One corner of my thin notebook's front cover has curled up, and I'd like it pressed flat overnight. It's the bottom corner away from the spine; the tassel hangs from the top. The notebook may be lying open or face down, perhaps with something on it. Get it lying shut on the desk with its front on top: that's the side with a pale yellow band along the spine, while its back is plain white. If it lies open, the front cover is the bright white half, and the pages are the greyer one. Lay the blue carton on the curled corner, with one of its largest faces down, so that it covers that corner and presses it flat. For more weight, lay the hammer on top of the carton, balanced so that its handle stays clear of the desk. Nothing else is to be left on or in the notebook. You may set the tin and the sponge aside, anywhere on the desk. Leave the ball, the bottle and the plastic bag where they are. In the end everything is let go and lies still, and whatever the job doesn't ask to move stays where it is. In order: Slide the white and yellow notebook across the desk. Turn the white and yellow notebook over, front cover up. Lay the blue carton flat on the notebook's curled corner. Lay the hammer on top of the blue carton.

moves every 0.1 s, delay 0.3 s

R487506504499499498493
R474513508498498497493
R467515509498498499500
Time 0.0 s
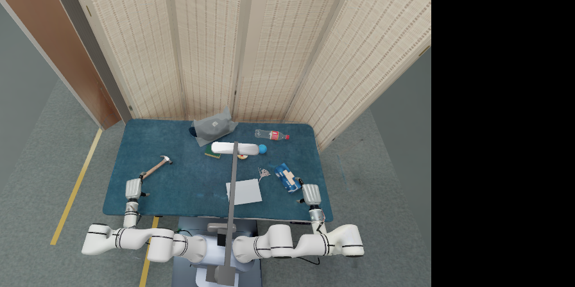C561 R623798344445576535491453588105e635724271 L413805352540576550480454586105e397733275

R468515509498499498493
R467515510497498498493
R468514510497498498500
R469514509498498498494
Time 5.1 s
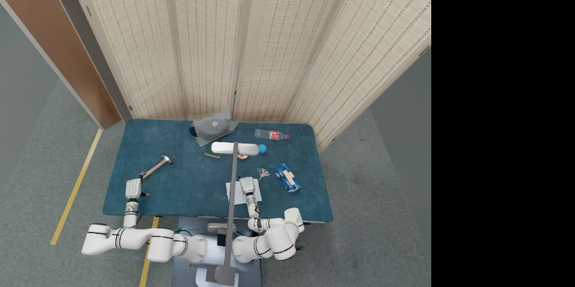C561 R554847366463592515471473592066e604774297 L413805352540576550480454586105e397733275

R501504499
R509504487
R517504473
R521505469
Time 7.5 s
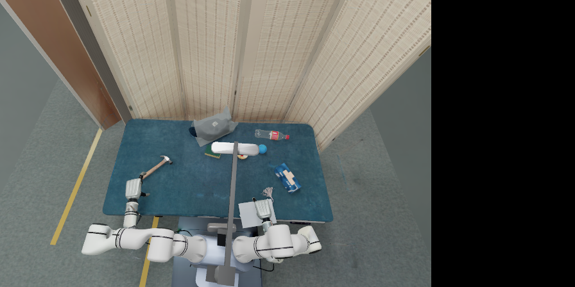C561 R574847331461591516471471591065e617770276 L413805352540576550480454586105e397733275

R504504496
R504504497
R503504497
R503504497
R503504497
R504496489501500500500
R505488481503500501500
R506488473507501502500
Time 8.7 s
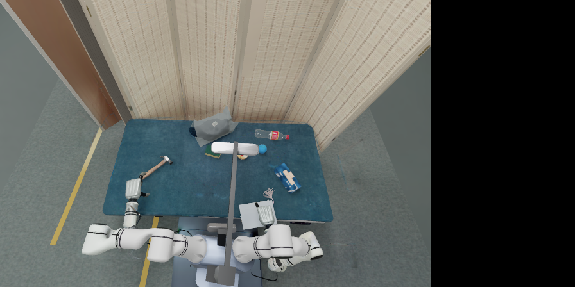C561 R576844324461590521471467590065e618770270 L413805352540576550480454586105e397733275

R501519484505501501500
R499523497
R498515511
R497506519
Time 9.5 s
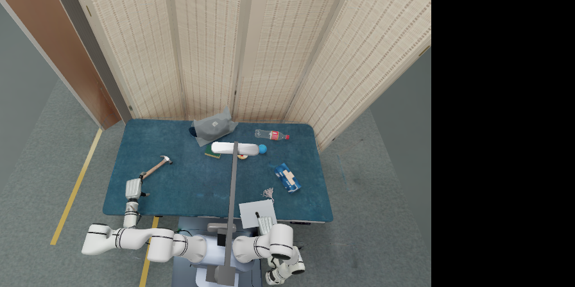C561 R576852314457584534473453584065e601781256 L413805352540576550480454586105e397733275

R502474504500500500487e525482500
R502472505500500500487
R501473509498501500480
R501474512495502499484
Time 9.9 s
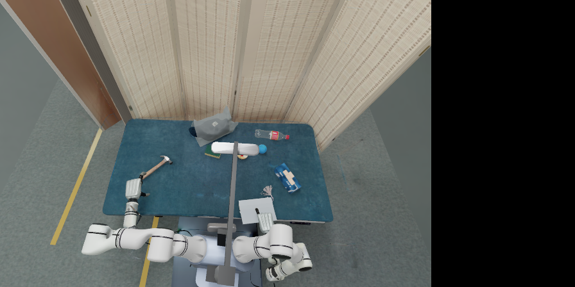C561 R576845318457584533474453584061e609777259 L413805352540576550480454586105e397733275

R500477515491503498477
R501480516489503497483
R499483517489502497488
R499486517489501497493
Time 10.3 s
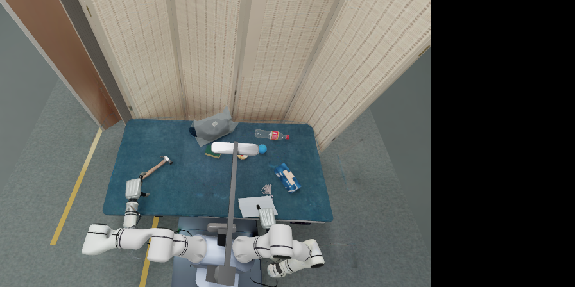C561 R575834321459586529475458587028e619769263 L413805352540576550480454586105e397733275

R498487517492500499494
R499487517495500499500
R497485518497498499500
R495483520498495499500
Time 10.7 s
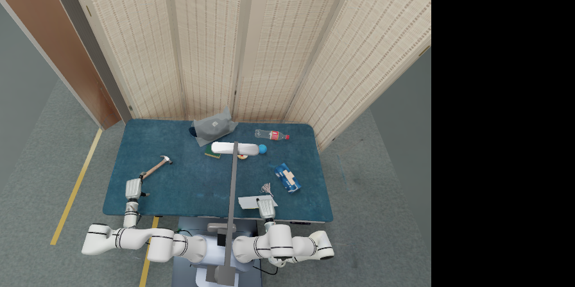C561 R575828327463591517475473593005e625761270 L413805352540576550480454586105e397733275

R493479521499490499500
R491476522500487500500
R496485514501492500500
R500495505501497499500
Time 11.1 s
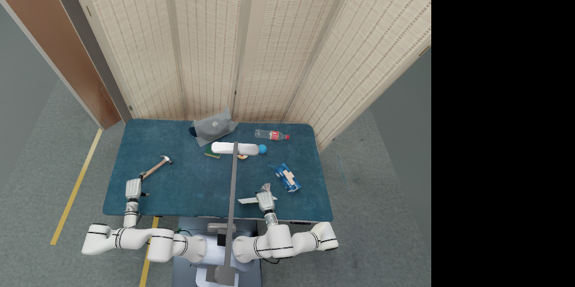C561 R573822334464593510472479593005e628754278 L413805352540576550480454586105e397733275

hold
hold
hold
hold
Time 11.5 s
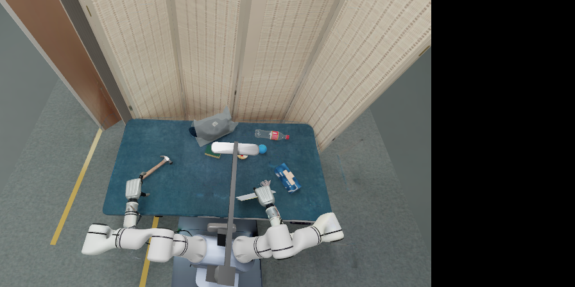C561 R571817340463593506461479590005e631744285 L413805352540576550480454586105e397733275

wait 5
R495500507498493498500
R489499513496485496500
R487498516496482495500
R488500516496481495500
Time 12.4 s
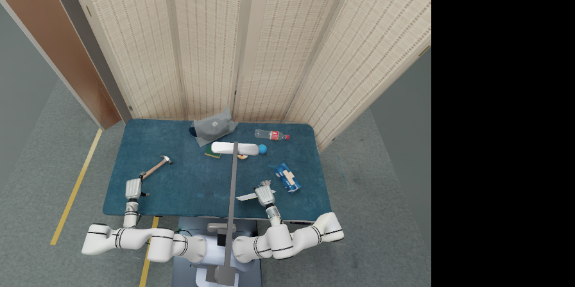C561 R571816340463593504459479589005e631741287 L413805352540576550480454586105e397733275

R488500515496481495500
R488499515496481494500
R487498515496481495500
R487499516496481495500
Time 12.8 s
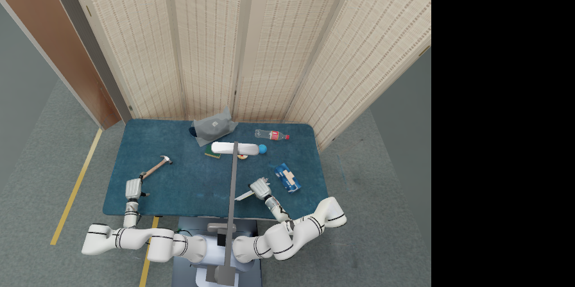C561 R566816346469595490437488577004e628727298 L413805352540576550480454586105e397733275

R489500515496482493500
R490499513497482491500
R492499511497484488500
R494501509496486486500
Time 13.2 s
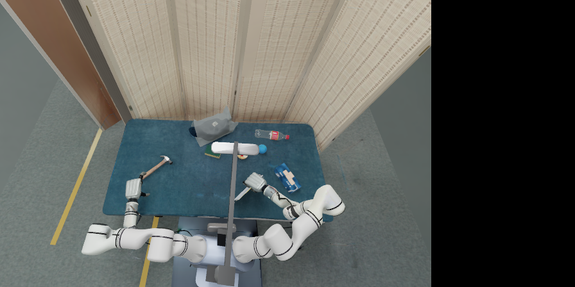C561 R561816353479595476419497558004e621715307 L413805352540576550480454586105e397733275

R494501508495487486500
R495501509496486485500
R495501509497486485500
R494502509497486485500
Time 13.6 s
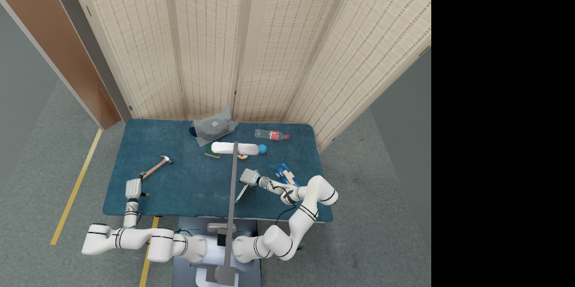C561 R557816357500594467409514539004e612707314 L413805352540576550480454586105e397733275

R487508507496489484500
R481513508497492482500
R475518506497496483500
R474521507498498484500
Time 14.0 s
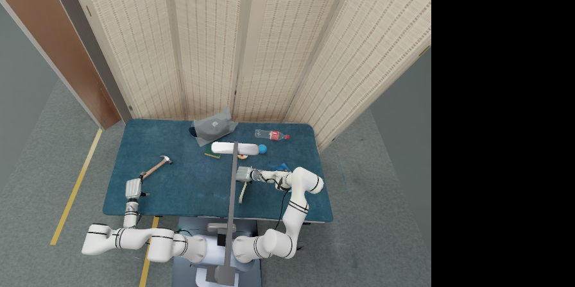C561 R555817361525589462409536522004e594700322 L413805352540576550480454586105e397733275

R473523505499498489500
R475523505500497494500
R488515502500499497500
R486517502
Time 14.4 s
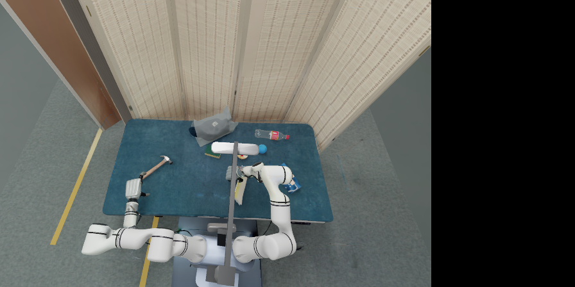C561 R544824364545580459418555517004e569702328 L413805352540576550480454586105e397733275

R481523505
R479528502499500499514
R482529502499500499505
R486529501
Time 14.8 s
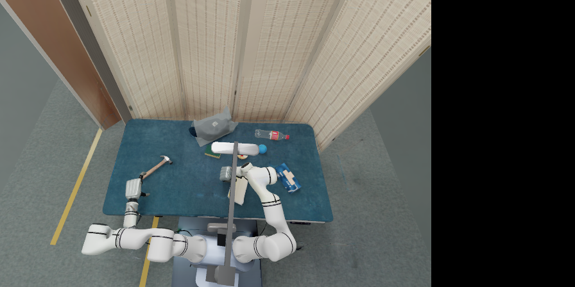C561 R536831367548578460420558516004e557710329 L413805352540576550480454586105e397733275

R490528499499500500505
R496522498499500502522
R501517497499500504520
R504507498498503509536
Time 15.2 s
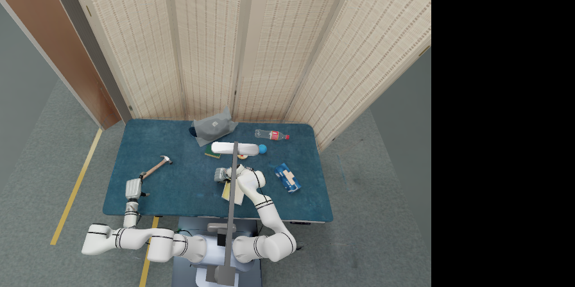C561 R529842369549577460420558516004e550721329 L413805352540576550480454586105e397733275

R506499498497505513530
R505492500496506517537
R502491500496505519527
R507478499496504519539
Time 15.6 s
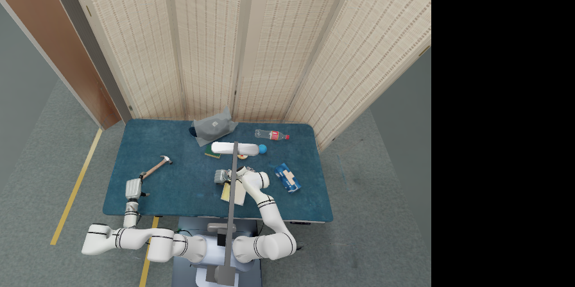C561 R529847368542581460415551515034e557727331 L413805352540576550480454586105e397733275

R512465498497503519530
R523473502501507515517
R532488503503511511507
R529496503501511507505
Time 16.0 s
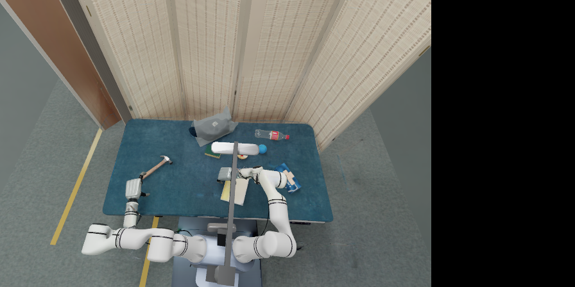C561 R531842368521586454407532517075e574727333 L413805352540576550480454586105e397733275

R528495504502511507507
R531493504503511509507
R530495503502511507505
R529495504503511507506
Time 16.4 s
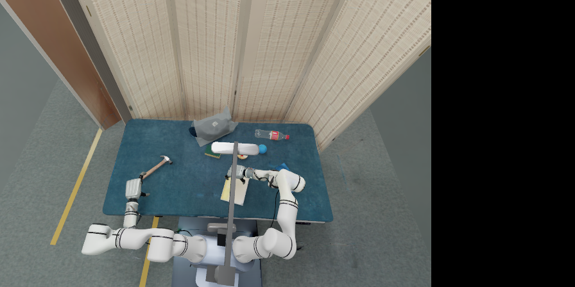C561 R543834369500591458405514529091e593725329 L413805352540576550480454586105e397733275

R530493504503512509506
R529495504502511507505
R527495505502512505506
R530495505503515505505
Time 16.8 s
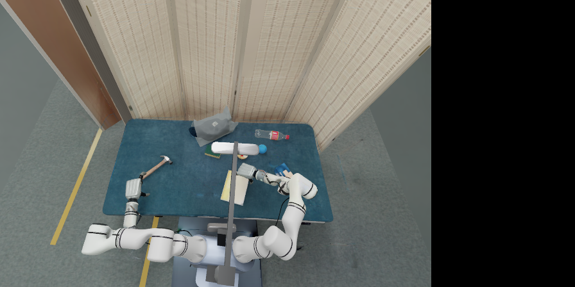C561 R555831371485592463410502543095e605727323 L413805352540576550480454586105e397733275

R529498504501518503500e524502480
R523500503499519501500
R520500503499520500500
R521501502498521500500
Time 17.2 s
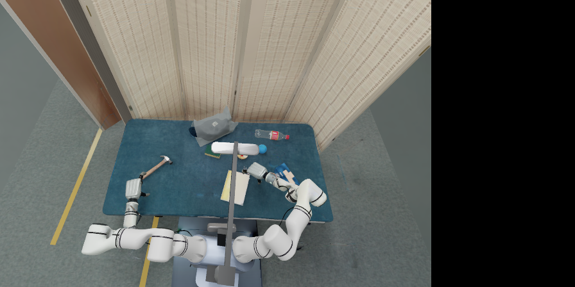C561 R568830373473592471420495559097e614729317 L413805352540576550480454586105e397733275

R520501501497521501500
R519501501498520501500
R519501502498520501500
R519500503498520501500
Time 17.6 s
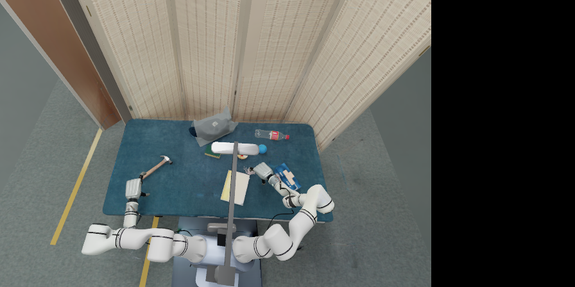C561 R576829374468593480438496578097e620729311 L413805352540576550480454586105e397733275

R519500502499520501500
R518500503499520500500
R518501502499520500500
R517500502499519500500
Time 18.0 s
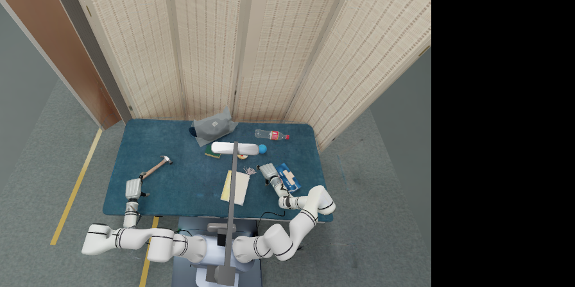C561 R583830375464592486459498591097e621729310 L413805352540576550480454586105e397733275

R517501502499519500500
R517501502499519500500
R517502501499519500500
R517502502499519500500
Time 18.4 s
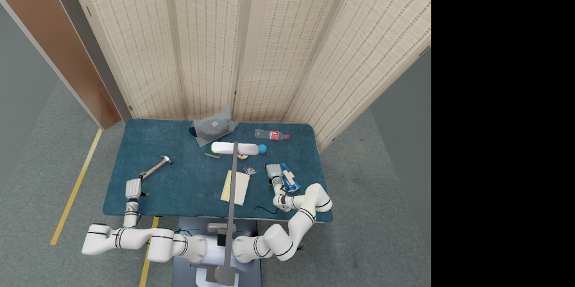C561 R592829376464593496485498599097e619730312 L413805352540576550480454586105e397733275

R517502502499519499500
R518501502499519499500
R517502501499519500500
R518502501499519499500
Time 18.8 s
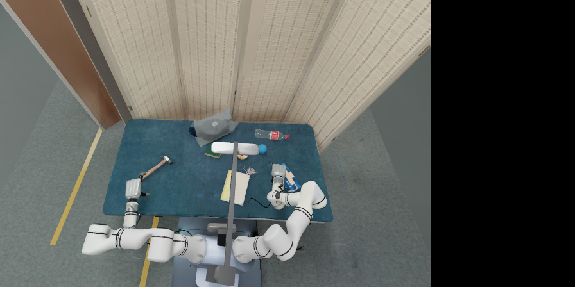C561 R601830378465594506516499599097e614732316 L413805352540576550480454586105e397733275

R517502501499518499500
R516502501499518500500
R517502501499519500500
R517502501499519499500
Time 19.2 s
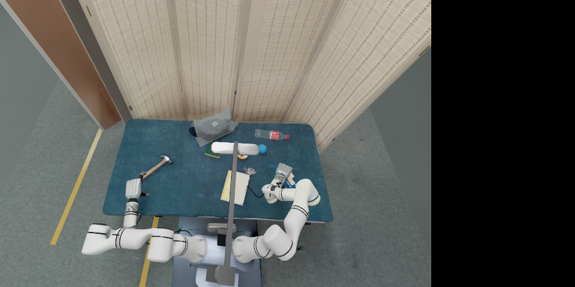C561 R609830379470594515542499591097e610735319 L413805352540576550480454586105e397733275

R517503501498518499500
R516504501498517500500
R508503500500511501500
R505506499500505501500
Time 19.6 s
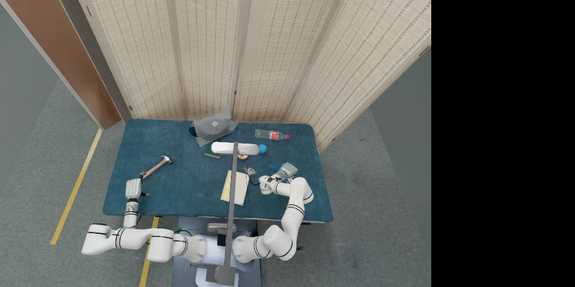C561 R616829380476595521562499578097e605737322 L413805352540576550480454586105e397733275

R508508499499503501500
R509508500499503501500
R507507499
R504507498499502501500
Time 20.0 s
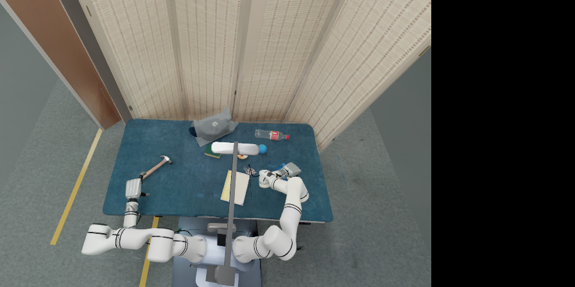C561 R622830381480595524574499567097e602740324 L413805352540576550480454586105e397733275

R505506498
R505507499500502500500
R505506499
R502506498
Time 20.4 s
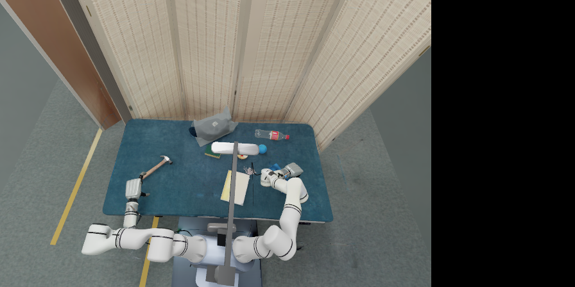C561 R626832381481595524576499565097e602741323 L413805352540576550480454586105e397733275

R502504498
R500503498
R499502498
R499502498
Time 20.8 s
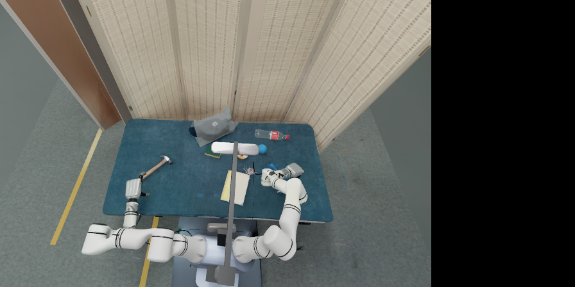C561 R628833382481595524577499564097e601743323 L413805352540576550480454586105e397733275

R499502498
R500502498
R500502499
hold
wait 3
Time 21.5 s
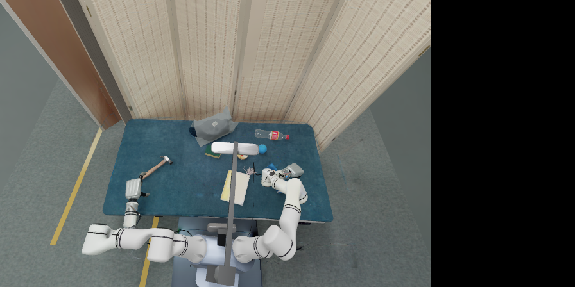C561 R628834381481595524577499564097e601743323 L413805352540576550480454586105e397733275

R485500498500502500500
R470500497500503500500
R467500498500502501500
R469499498500503500500
R467500497500504500500
R475501498
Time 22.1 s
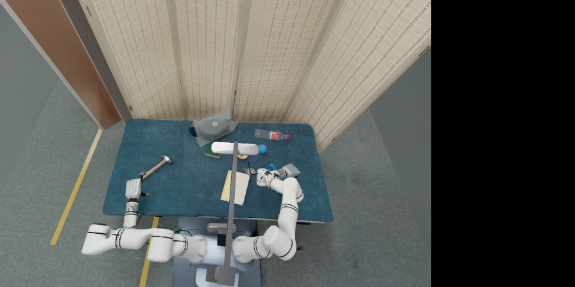C561 R620834380481595524579500562097e597745325 L413805352540576550480454586105e397733275

R490504499
R496508500
R495519500
R497527501
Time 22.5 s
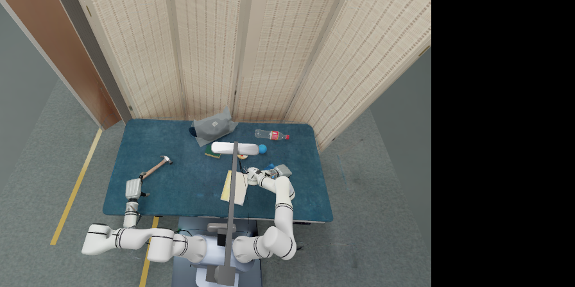C561 R610835380482595525581500559097e589747327 L413805352540576550480454586105e397733275

R498522500
R498514500
R501506501500500499460
R500502501500500500460
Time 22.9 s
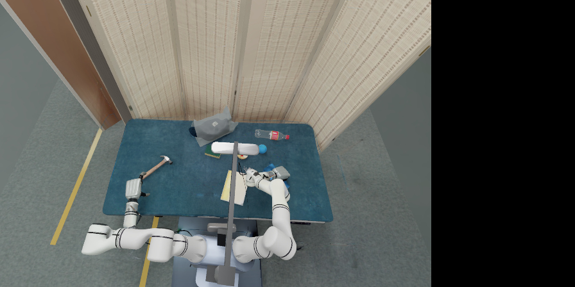C561 R609842379482595525581500558098e585753326 L413805352540576550480454586105e397733275

R499499501500500500472
R499499501500500500486
R499499501500500500486
R499499501501500500486
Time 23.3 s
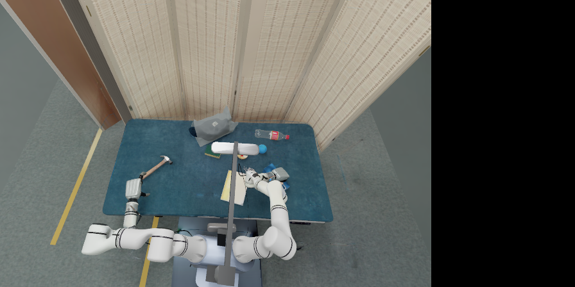C561 R609845379483595525581500558070e583755325 L413805352540576550480454586105e397733275

R500478501
R500457501
R507466503
R505489501
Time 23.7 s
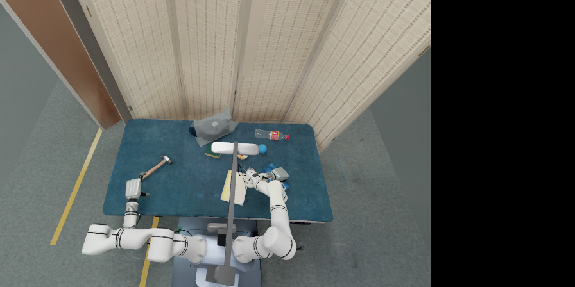C561 R609845379482595525582500558070e583755325 L413805352540576550480454586105e397733275

hold
hold
hold
R495499497500492500490
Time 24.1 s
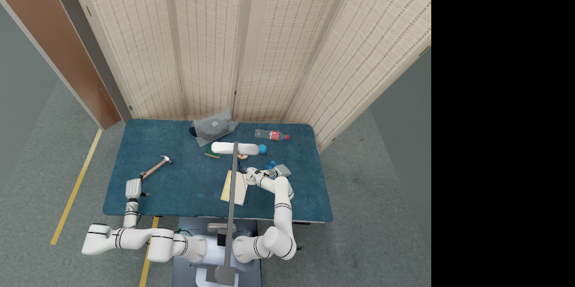C561 R609835380482595525581500558070e588748327 L413805352540576550480454586105e397733275

R489498494500484500490
R491496493500482499490
R492495494500482498490
R491496494500482499490
R490497495501482499490
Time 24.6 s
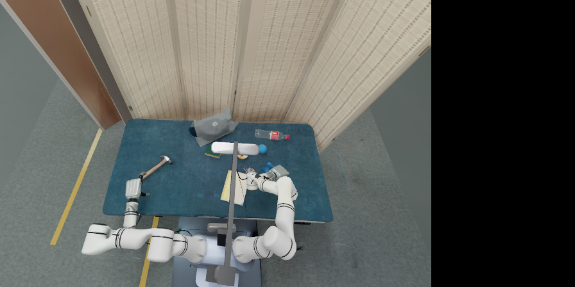C561 R604835378477595522571501570070e593745326 L413805352540576550480454586105e397733275

R490497495501482499490
R489497494500481500490
R490496494500481500490
R489497494500482499490
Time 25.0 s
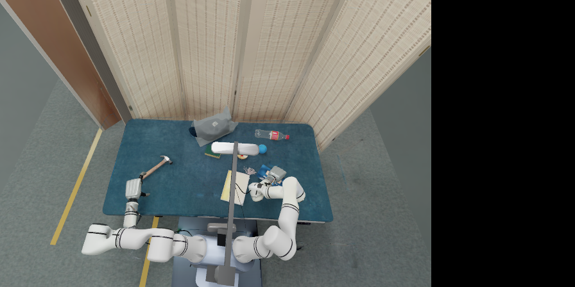C561 R599834375473595516550500586070e599742324 L413805352540576550480454586105e397733275

R488497494500482499490
R488497494501482500490
R489497495501482500490
R489498494500481500490
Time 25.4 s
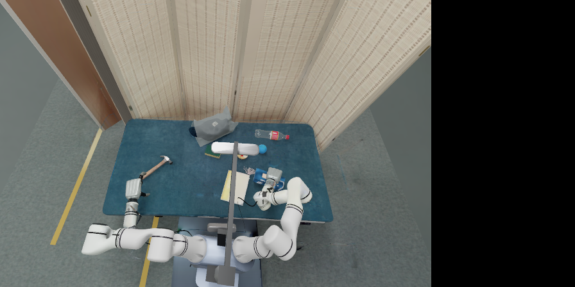C561 R593833372470595507525500597070e604738323 L413805352540576550480454586105e397733275

R488497494500481500490
R488498493500481499490
R487498493500481499490
R488498493500482500490
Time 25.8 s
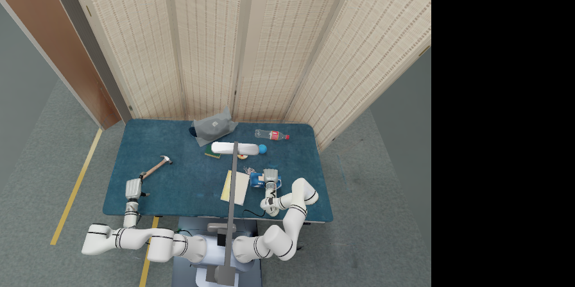C561 R588832370469595499498500600070e609734320 L413805352540576550480454586105e397733275

R488498494500482500490
R489498494501481499490
R489498494501481499490
R489500493500481499490
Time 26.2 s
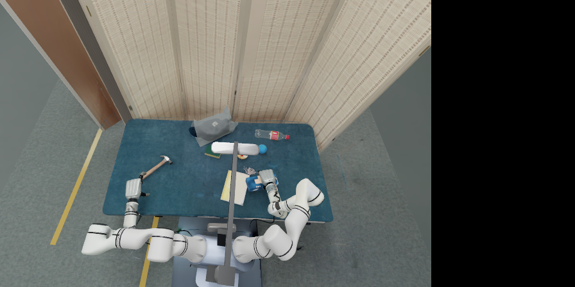C561 R582832367470595491471500596070e612730318 L413805352540576550480454586105e397733275

R488501494500481499490
R488501493500481499490
R488501493500481500490
R489501494501481499490
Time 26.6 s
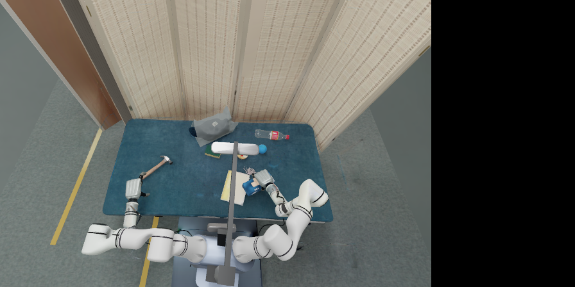C561 R577831364473595484449500586070e614728317 L413805352540576550480454586105e397733275

R488501494501481499490
R487501494501481499490
R487501494501480499490
R486501492500480500490
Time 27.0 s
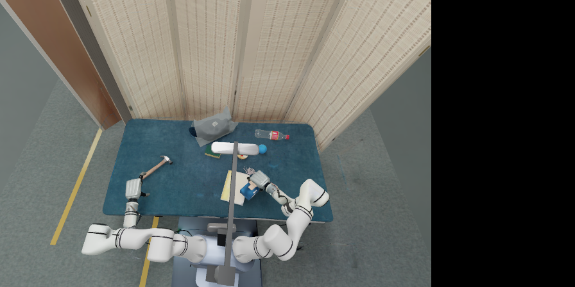C561 R571832361479595477426500567070e614726317 L413805352540576550480454586105e397733275

R485500493501480500490
R484501493501480500490
R485501494501481500490
R485500493501481500490
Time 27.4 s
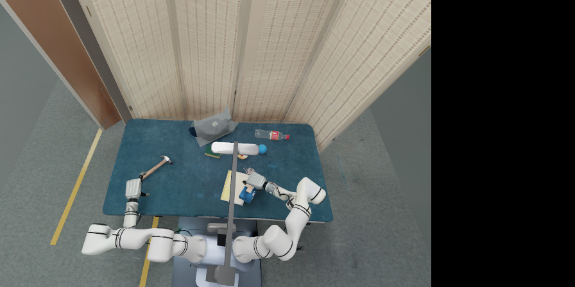C561 R566832358486595472410500545070e611727319 L413805352540576550480454586105e397733275

R485500493501480500490
R484501493501480500490
R484502492501481500490
R484503492500482500490
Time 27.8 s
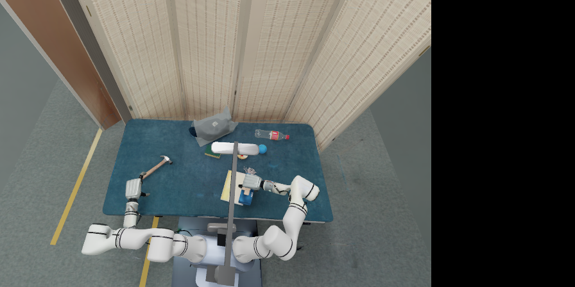C561 R561833356493595470403500522070e606729323 L413805352540576550480454586105e397733275

R484510492500487500490
R484518492500491501490
R490519494499496501490
R497517497
